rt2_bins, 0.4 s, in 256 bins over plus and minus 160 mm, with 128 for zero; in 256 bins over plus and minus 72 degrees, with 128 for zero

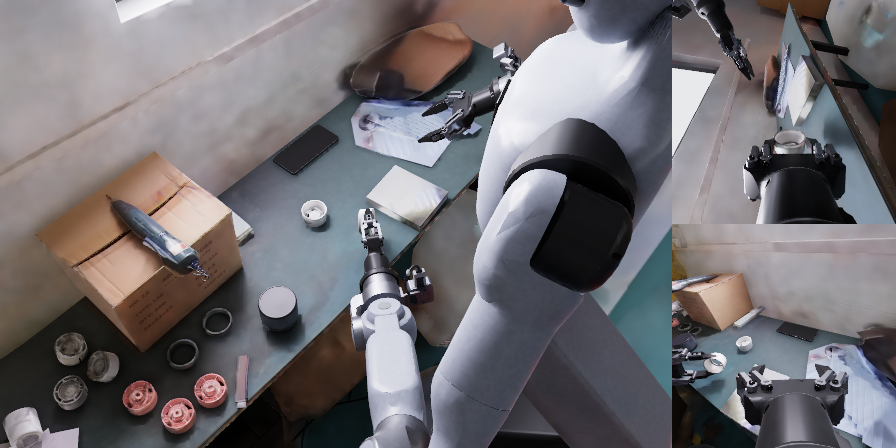R 297 -334 189, 79 20 -58, 24 -97 -1, 90. L 324 -114 95, 46 -87 -17, -21 8 -97, 55. Camera 36 691 1018, 28 -62 -74, -91 -41 0

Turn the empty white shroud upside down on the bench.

0 128 128 128 128 128 128 0 128 128 128 171 69 102 128
